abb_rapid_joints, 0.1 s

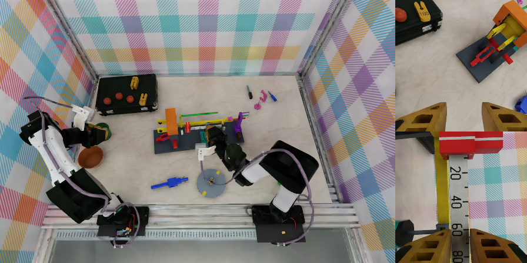R joints 48 98 22 75 18 -85, 313 -37 149, 87 49 -3, 5 -4 100, 15. L joints 40 77 73 -81 50 63, 259 355 239, 54 -55 -64, -51 -82 26, 29. Camera -163 1 960, 50 1 -87, -1 -100 -1
T_ROB_R: MoveAbsJ [47.9,98.2,21.7,75.0,18.3,-85.5], vmax, fine, tool0;
T_ROB_R: g_MoveTo 14.9;
T_ROB_L: MoveAbsJ [40.5,76.9,73.4,-80.6,50.5,62.9], vmax, fine, tool0;
T_ROB_L: g_MoveTo 29.2;

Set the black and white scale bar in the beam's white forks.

T_ROB_R: MoveAbsJ [47.9,98.3,21.3,74.6,18.1,-85.3], vmax, fine, tool0;
T_ROB_R: g_MoveTo 0.0;
T_ROB_L: g_MoveTo 30.0;
